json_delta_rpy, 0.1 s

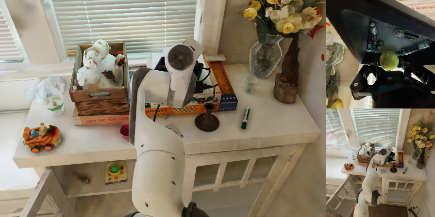R 869 -345 541, 70 -28 -66, 31 95 -8, 77. Camera 84 -11 1170, 67 -23 -71, -33 -94 0

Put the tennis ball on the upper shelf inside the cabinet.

{}
